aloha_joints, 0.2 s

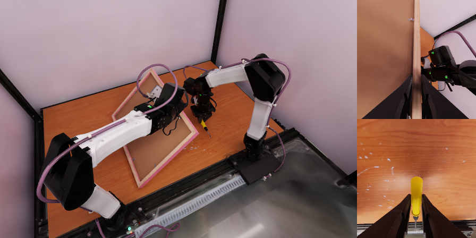R joints 24 97 60 -56 0 30, 251 -195 52, -5 -2 -100, -11 -99 2, 18. L joints -63 83 65 -20 -21 -69, 243 -46 234, 65 -50 -57, 1 -75 66, 15. Camera -250 178 782, 59 -29 -76, -44 -90 0
[-1.104, 1.448, 1.130, -0.341, -0.372, -1.210, 0.17, 0.416, 1.697, 1.053, -0.972, 0.001, 0.524, 0.21]

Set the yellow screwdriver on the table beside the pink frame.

[-1.104, 1.448, 1.130, -0.341, -0.372, -1.210, 0.00, 0.412, 1.751, 1.093, -0.930, 0.001, 0.408, 0.00]
